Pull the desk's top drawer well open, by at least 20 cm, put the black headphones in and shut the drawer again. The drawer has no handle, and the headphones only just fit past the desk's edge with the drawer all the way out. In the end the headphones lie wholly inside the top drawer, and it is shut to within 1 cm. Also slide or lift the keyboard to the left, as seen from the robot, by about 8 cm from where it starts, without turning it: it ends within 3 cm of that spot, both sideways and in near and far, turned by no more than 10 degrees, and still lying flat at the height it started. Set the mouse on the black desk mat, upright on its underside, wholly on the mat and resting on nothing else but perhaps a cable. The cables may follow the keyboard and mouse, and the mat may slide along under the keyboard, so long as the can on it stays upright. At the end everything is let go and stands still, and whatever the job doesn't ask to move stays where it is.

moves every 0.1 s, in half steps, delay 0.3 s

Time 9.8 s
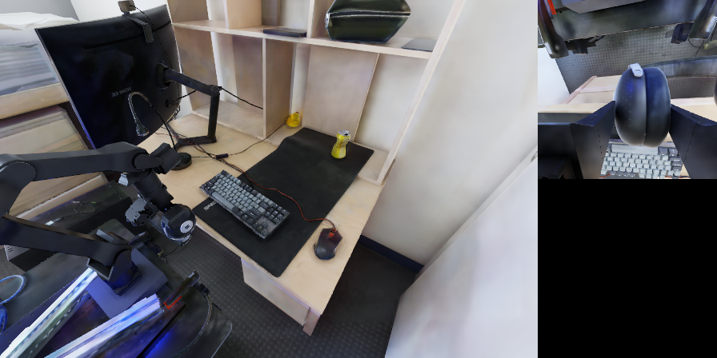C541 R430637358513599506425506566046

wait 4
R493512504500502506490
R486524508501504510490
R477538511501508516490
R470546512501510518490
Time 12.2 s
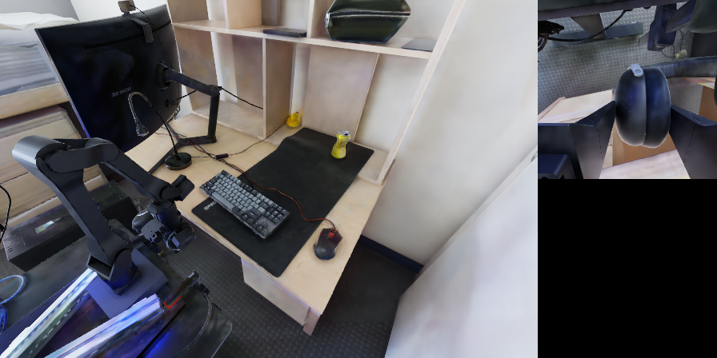C541 R420669367489599512428484567046

R510530507504494493490
R507528507503494492490
R506528506506494492490
R505528509506492492490
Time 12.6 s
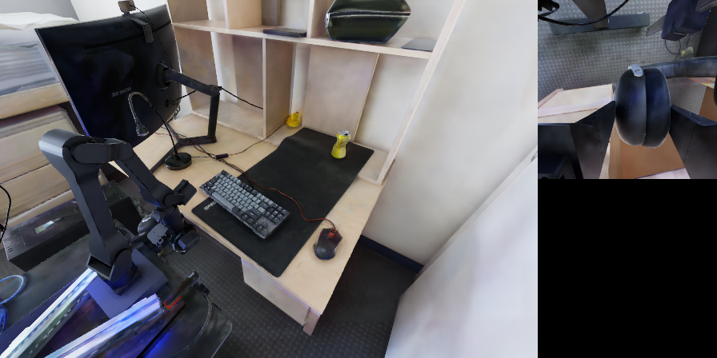C541 R422675369494599515424486563046

R504528507506494492490
R505528509507494490490
R510528510507496490490
R511528509509496492490
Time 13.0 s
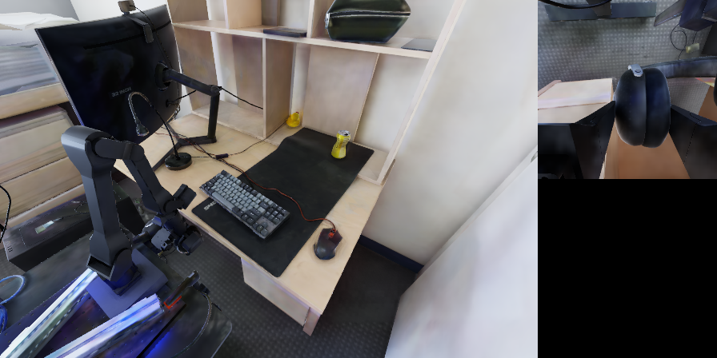C541 R424681371499598519420488559046

R514526506507500493490
R515526507506500492490
R510516502503500494490
R503506500
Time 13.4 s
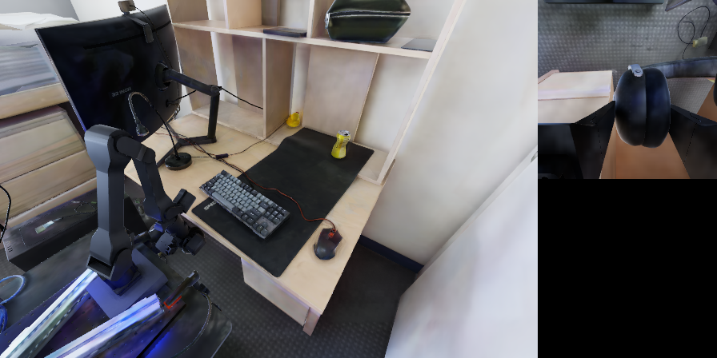C541 R426686373504597524418490556046

hold
hold
R508508500502502496490
R520518500506502492490
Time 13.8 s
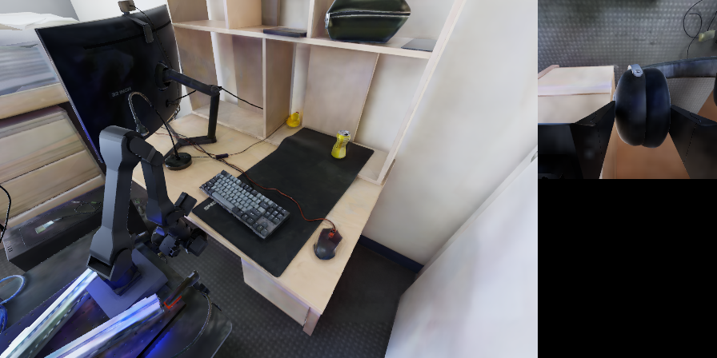C541 R428689374508596526418491556046

R528518501507506487490
R530516496507508487490
R533514496509514486490
R537512495509520486490
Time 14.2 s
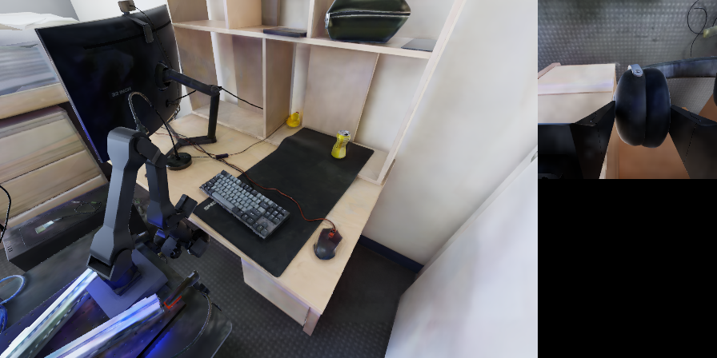C541 R430691374512595529418493557046

R543506492512530486490
R544504485514538489490
R537504481517546495490
R530504477516550499490
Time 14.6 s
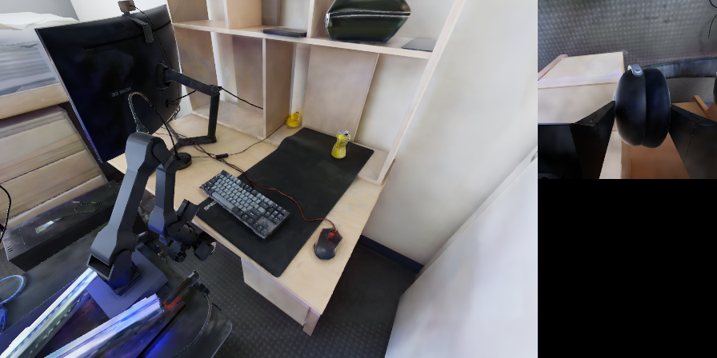C541 R437693374524591533424497565046

R518506472517550506490
R508510470517548512490
R501510475515546516490
R493510473515544519490
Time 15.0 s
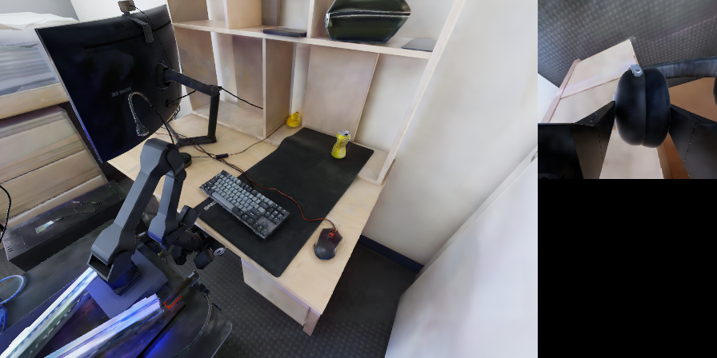C541 R445694370538587532448491585046

R489510474515542519490
R488510476515540522490
R486510483515540522490
R486508486515540522490
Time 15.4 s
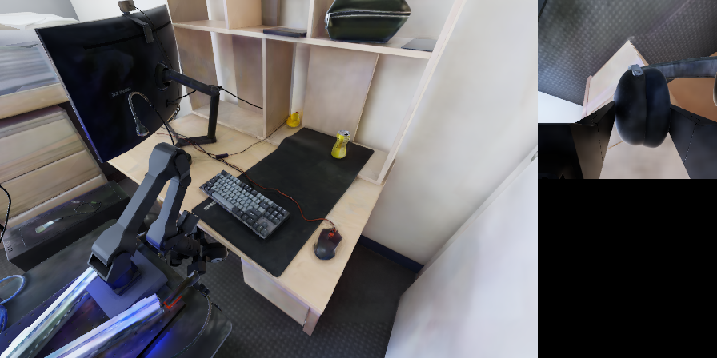C541 R445696365538588529479478595046

R483506494518540522490
R484504498518540522490
R486504503515536522490
R484504507517534523490
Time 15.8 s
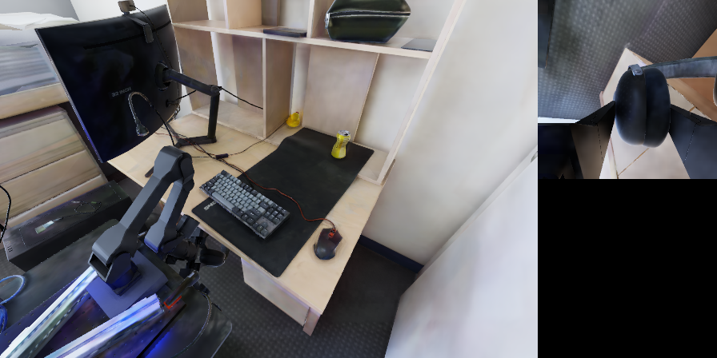C541 R442698361534590528510467594046

R484502512518534522490
R487502515517534520490
R490500513514528517490
R490502510510522516490
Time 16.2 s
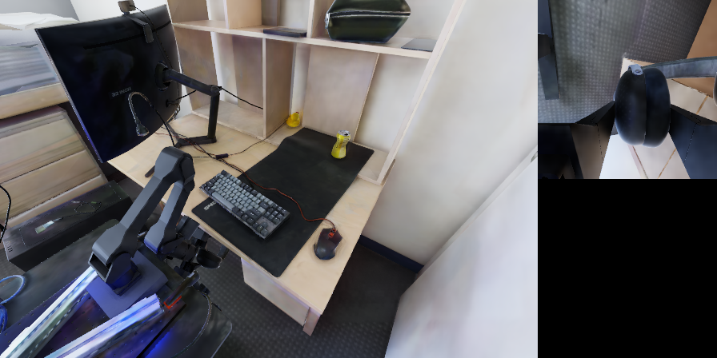C541 R439699361527591530539461583046

R491500511510520513490
R491498514510518513490
R496498510505512509490
hold
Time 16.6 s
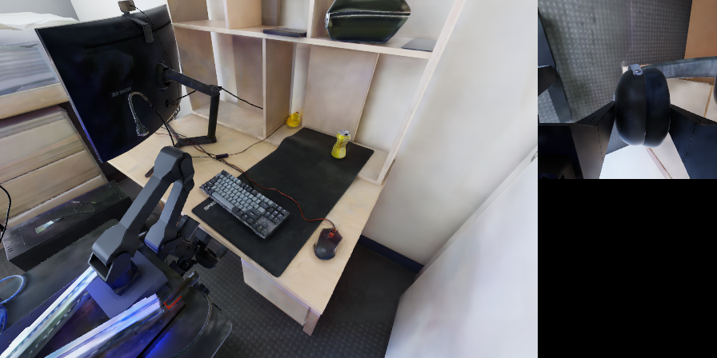C541 R436700363523592533558460571046

hold
hold
hold
R500498500503504503490
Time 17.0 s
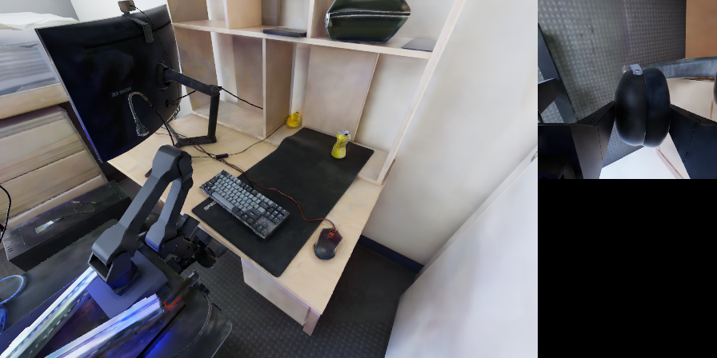C541 R435700365520592534565461565046

R499498501504508507490
R498498504507510510490
R496498507510512513490
R496496507511514514490
R498496507511514514490
R498496507508514514490
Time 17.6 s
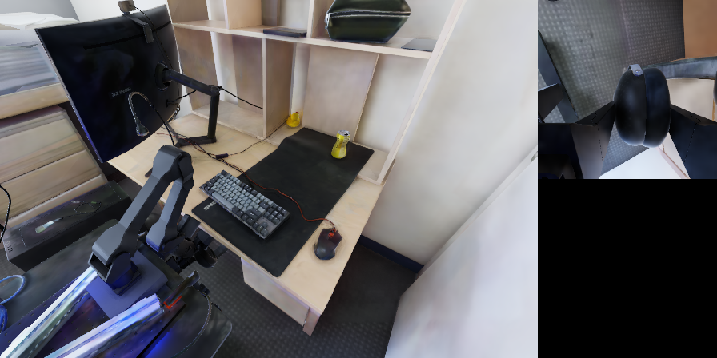C541 R435699365518591536570462560046

R500494506508514514490
R501496501505512509490
R501500499504510504490
R500502492499506499490
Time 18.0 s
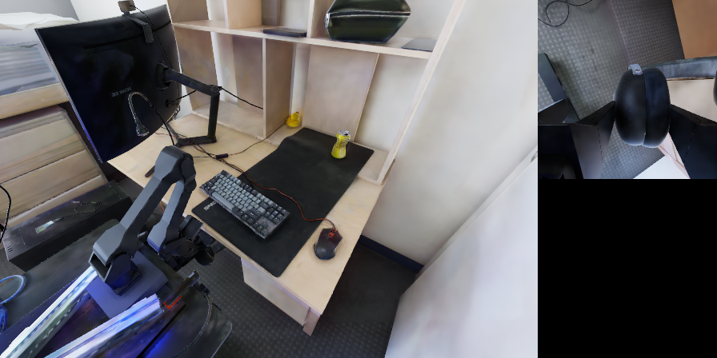C541 R433698367511590542578466552046

R500504486494504494490
R500504483493502493490
R500504483492502491490
R500502483490502493490
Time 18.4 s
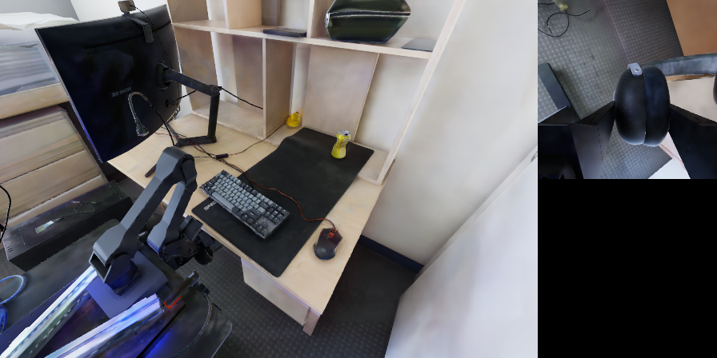C541 R432698367511589544581467549046

R500502483490500493490
R502500484492500494490
R500502483492502494490
R500500483492502494490
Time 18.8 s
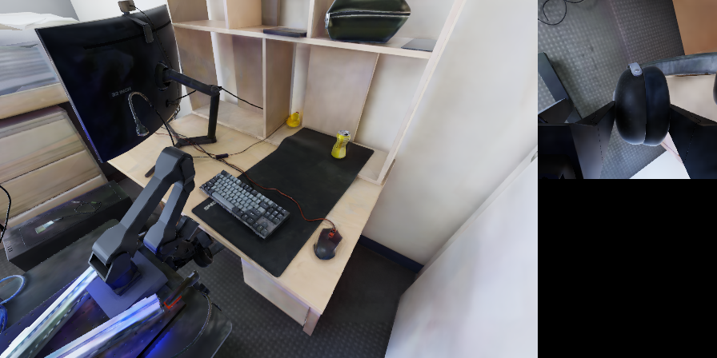C541 R432699365515591540578465551046

R500500483490502493490
R500500483490502493490
R500500483490500493490
R500500486492500494490
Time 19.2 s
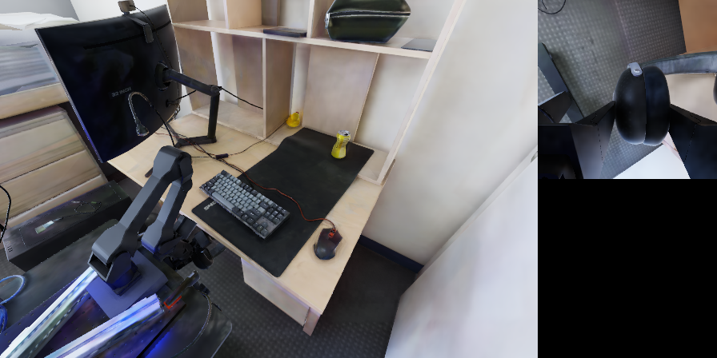C541 R432698363518592535576464554046

R500500486492502494490
R500500486490502493490
R499500484489502494490
R500500486492502494490
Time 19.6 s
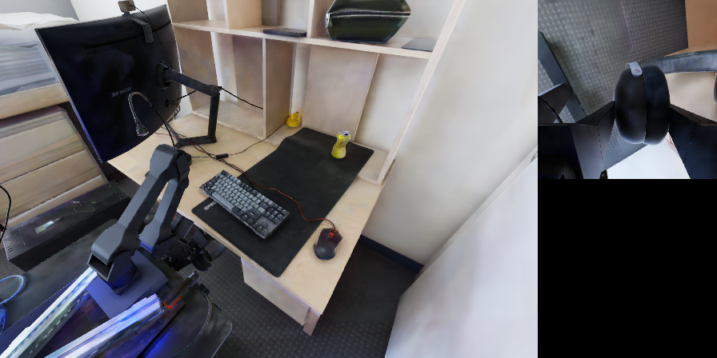C541 R432698361522592531573463557046

R500500486492500494490
R499500487492500494490
R499498484490502493490
R497498486492502494490
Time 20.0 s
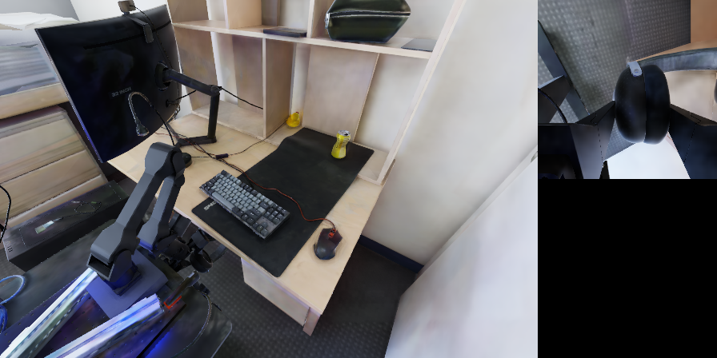C541 R432698359526593526571463559046

R496500490493502496490
R496500496
R494500503
R490500513501498504490
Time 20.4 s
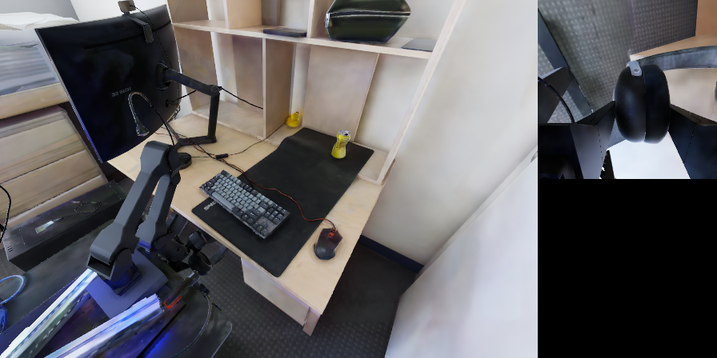C541 R432698356530593520570464561046

R487500515505496509490
R488500517504492507490
R495500521503488500490
R499502528504480499490
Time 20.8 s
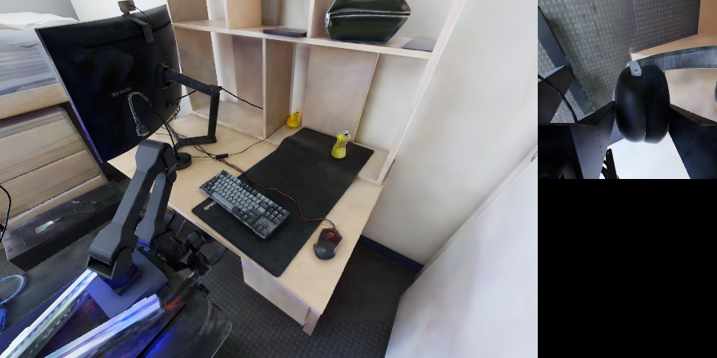C541 R430698357530594519571465562046

R501504533507476499490
R509502530509472497490
R515502530507468496490
R525498517504472493490
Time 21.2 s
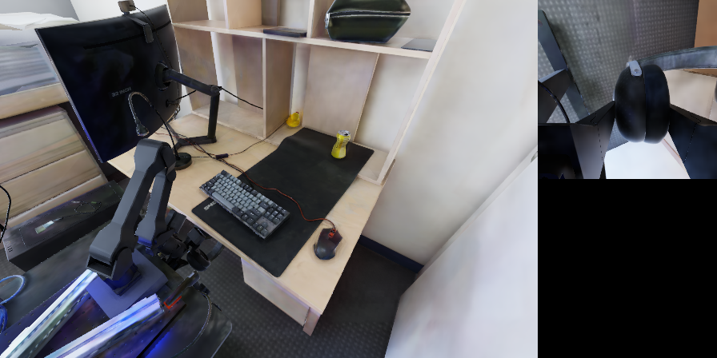C541 R429698361526593525565464567046

R528496506502478490490
R518496499502490493490
R504500499
hold
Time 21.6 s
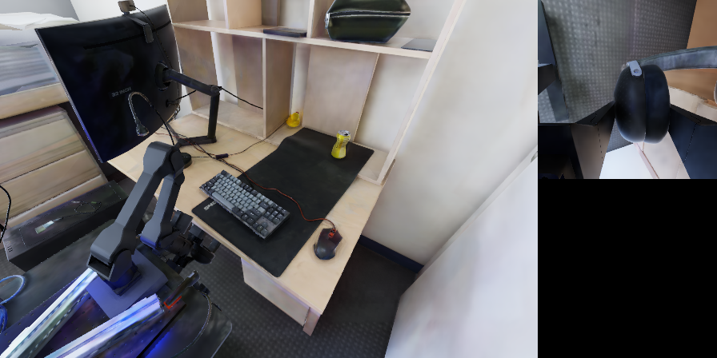C541 R433698366523591534549459577046

hold
hold
hold
R511500495496496493490
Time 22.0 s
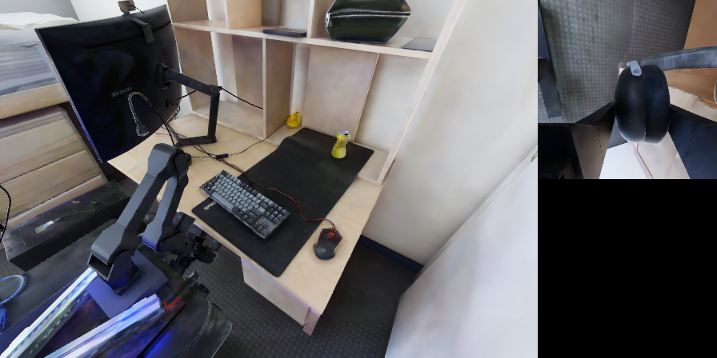C541 R435698366524591535545458578046

R521502488490494487490
R526502486488488481490
R527502488486484480490
R524500493486480480490
R521500496486480480490
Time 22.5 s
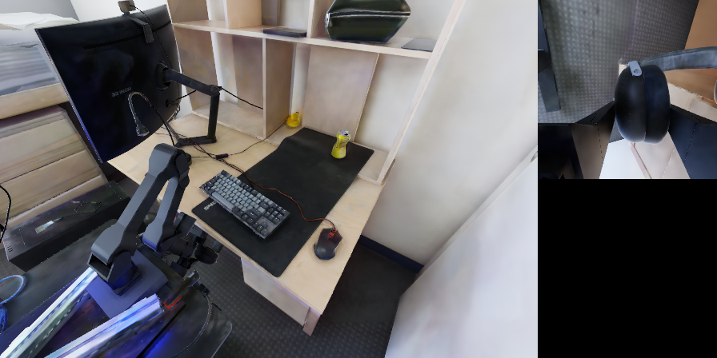C541 R437698365528590532541458581046

R514500497488480481490
R514498503490478481490
R511498506489478483490
R511496509490476481490
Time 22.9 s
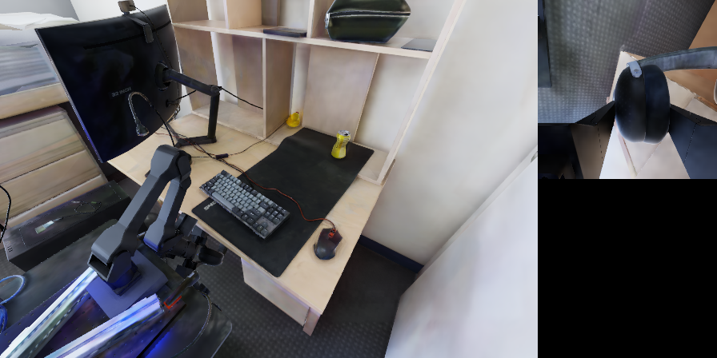C541 R441698363536589528524462589046

R507496510490476481490
R507496513492476483490
R507496516490474481490
R507494519490474481490
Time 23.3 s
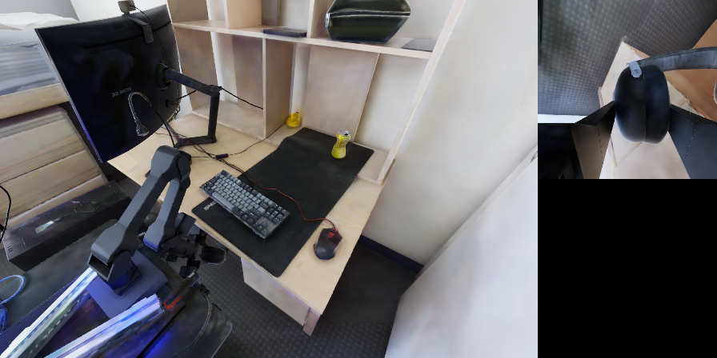C541 R444698364541586529505467594046

R505492523492472480490
R502492528493470481490
R502492534493470479490
R501490535495470477490
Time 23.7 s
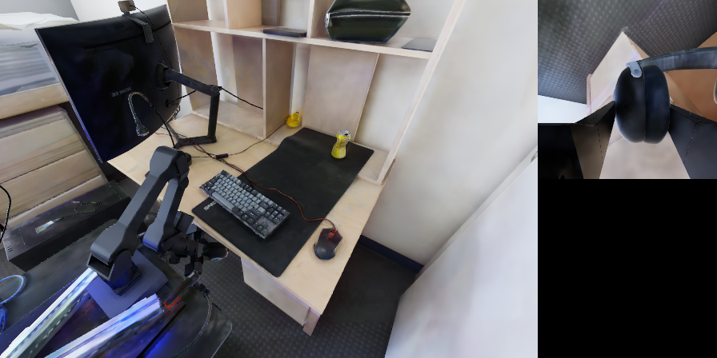C541 R445696368547583531483473595046

R498488541496470476490
R498486544498470474490
R498484549499470476490
R495484549500472477490
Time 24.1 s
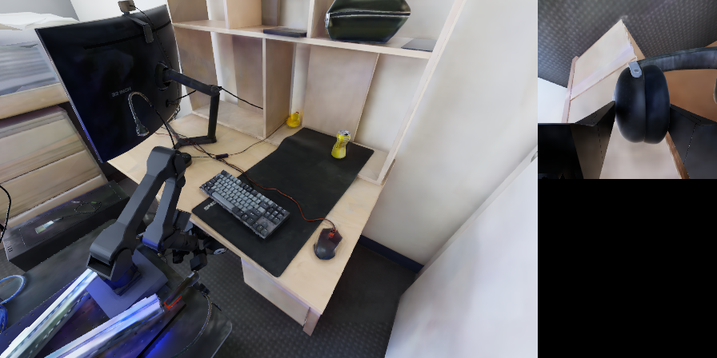C541 R445694374551577539460481590046

R495484547502476479490
R495484544503480480490
R504488530503488486490
R510492519502496490490
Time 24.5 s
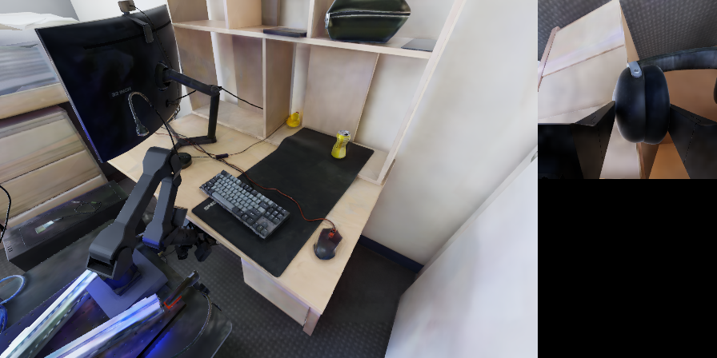C541 R444692384553569549440490580046

R517496506
R518500496501504499490
R519500493500506500490
R516500493
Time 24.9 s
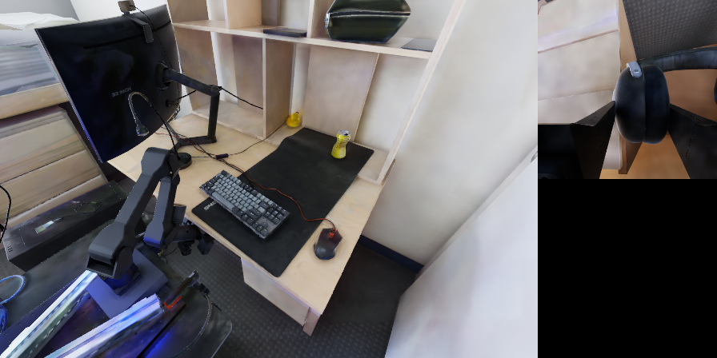C541 R445690389555564554434494575046

R510500499
R506500500
hold
hold
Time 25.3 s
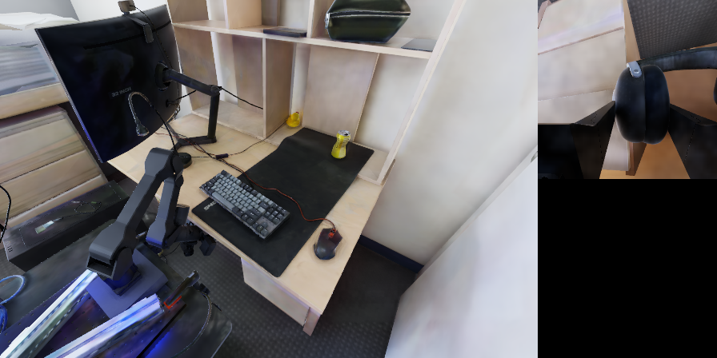C541 R448690388557564552436495577046

hold
R503500497
R504502493497500500490
R503502494
R503502497
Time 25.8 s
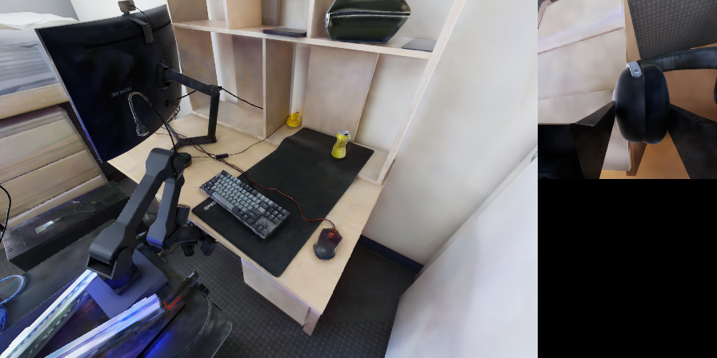C541 R448690388557564552436495577046

R502502496
hold
hold
hold
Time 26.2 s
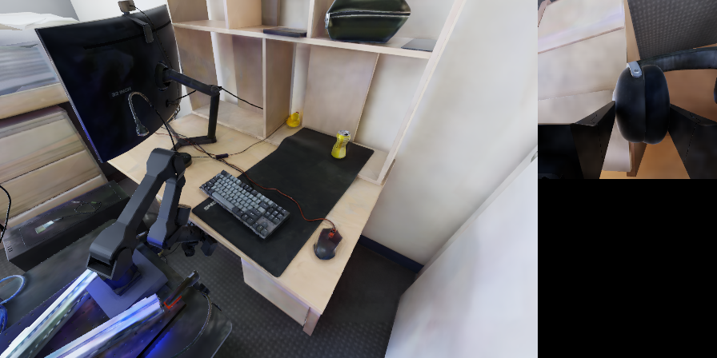C541 R449690387556564552436495576046

R496500490
R492500483497502503490
R489496480497502506490
R489492480497500503490
R488494479494498503490
R488496481493496504490
R488494481490494504490
